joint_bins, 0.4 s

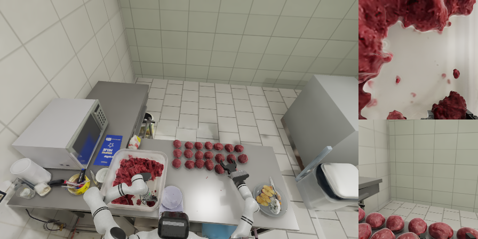R joints 11 116 -53 -86 -112 -53 118, 524 -326 137, 93 25 -28, 26 -96 3, 66. L joints -42 -81 120 111 111 93 -252, 259 170 23, 0 -9 -100, 4 -100 9, 51. Camera -41 -12 1200, 65 3 -76, 7 -100 2

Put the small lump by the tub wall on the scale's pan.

128 128 128 128 128 128 128 255 126 130 125 130 124 131 126 170
